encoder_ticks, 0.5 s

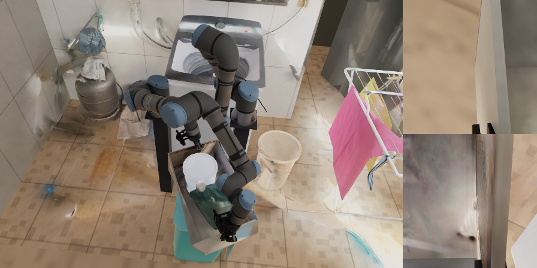R joints 53 -119 -147 -17 97 24, -159 -3 706, 10 -23 -97, 88 47 -2, 9. L joints -224 -155 -58 -61 74 -251, -702 -177 707, -15 24 -96, 89 46 -2, 9. Camera -1357 -90 2103, 69 4 -73, 10 -99 4
2648,699,379,1852,3154,2319,9,-500,286,1389,1349,2890,-805,9

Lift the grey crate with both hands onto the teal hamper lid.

2656,686,369,1883,3145,2328,0,-498,280,1391,1350,2885,-804,0
